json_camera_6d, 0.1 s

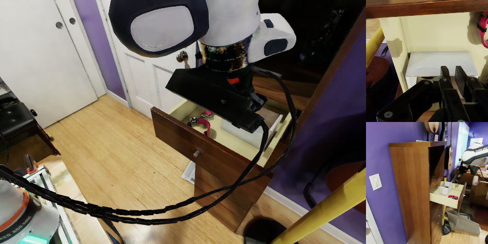R 123 -20 423, 29 52 80, -70 -45 55, 16. Camera 318, -3 -72 -70
{"arm": {"position": [0.123, -0.020, 0.423], "rotation": [-0.651, 0.721, -0.237, -0.702, -0.452, 0.550], "gripper": 0.016}}

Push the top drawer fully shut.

{"arm": {"position": [0.083, 0.000, 0.407], "rotation": [-0.602, 0.760, -0.246, -0.727, -0.394, 0.562], "gripper": 0.016}}
